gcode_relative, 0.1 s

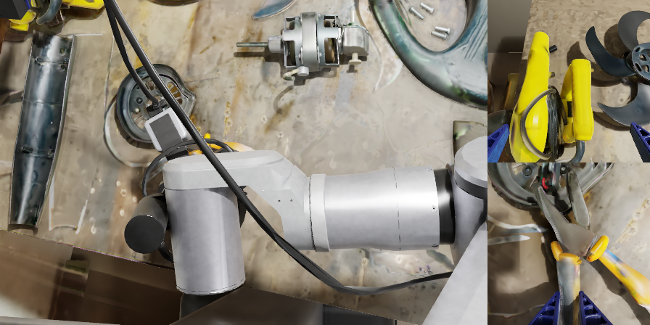R 209 21 47, 27 30 -91, 51 -85 -13, 17. L 437 228 261, 79 -10 -60, -14 -99 -1, 103. Camera 148 -200 849, 9 20 -97, 2 -98 -20

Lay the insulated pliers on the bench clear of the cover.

T1 G91 G1 X0.5 Y-1.1 Z-1.2 A-0.2 B0.0 C-0.1 S0.0
